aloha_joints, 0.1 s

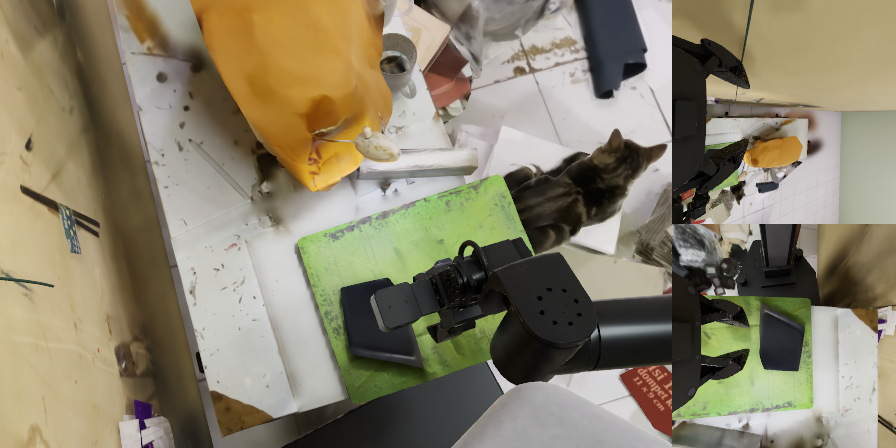R joints -14 -42 59 -131 42 76 73, 263 -137 45, 3 18 -98, 99 -15 1, 41. L joints -1 161 17 -80 171 67 12, 485 228 660, 57 -9 -82, -16 -99 0, 92. Camera 212 38 1029, 23 -11 -97, -45 -89 0
[-0.020, 2.805, 0.296, -1.388, 2.982, 1.163, 0.215, 1.00, -0.249, -0.736, 1.035, -2.294, 0.732, 1.324, 1.276, 0.45]

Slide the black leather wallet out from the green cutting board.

[-0.020, 2.805, 0.296, -1.388, 2.982, 1.163, 0.215, 1.00, -0.256, -0.689, 1.058, -2.247, 0.742, 1.326, 1.264, 0.45]
